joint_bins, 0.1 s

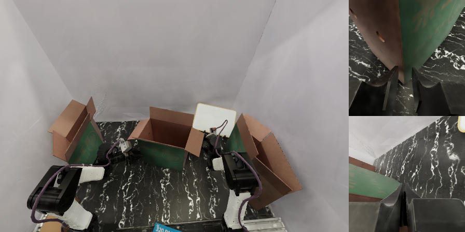R joints 6 113 46 61 -25 48, 475 -164 116, 86 51 -10, 26 -60 -76, 0. L joints -5 95 32 47 57 13, 354 140 113, 46 -87 -15, -88 -47 -1, 22. Camera -78 -56 867, 71 0 -71, 2 -100 1

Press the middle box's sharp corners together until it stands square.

129 128 128 128 129 128 0 127 128 128 128 127 128 64
